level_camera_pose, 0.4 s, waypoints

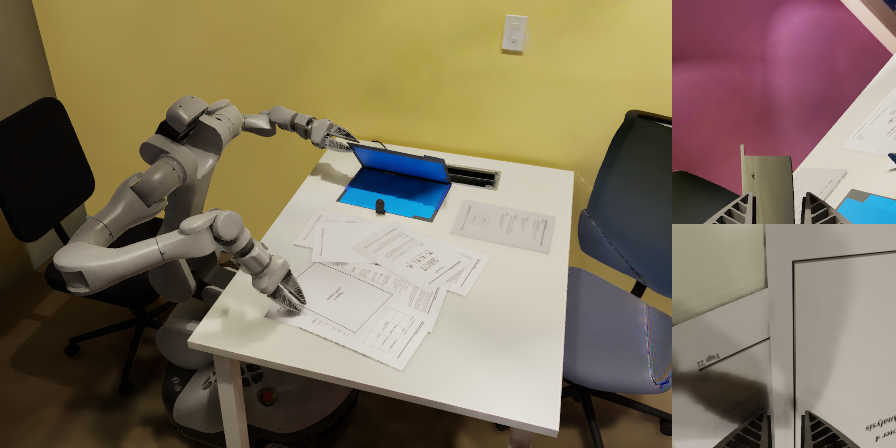R -99 1150 1305, 52 85 12, 53 -42 73, 17. L 56 1016 1956, 75 -1 -66, -46 71 -53, 25. Camera 1175, 0 56 83, 100 0 0
R475787576552585512553458573017 L514754739575499434454571447025

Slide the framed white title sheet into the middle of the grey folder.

R476788577551585512553458573018 L514754739575499434454571446026
